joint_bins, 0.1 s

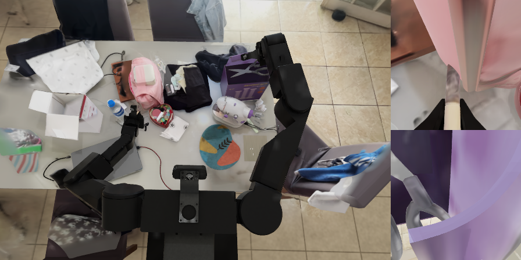R joints -94 23 92 -33 5 71 4, 676 -321 265, 39 -12 -91, 91 20 36, 9. L joints 20 -45 -50 91 48 31 -19, 489 303 18, 83 -2 -55, -9 -99 -10, 15. Camera 2 -17 1172, 32 0 -95, 2 -100 0

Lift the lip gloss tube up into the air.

127 135 127 120 128 123 121 0 125 124 128 136 128 132 126 25
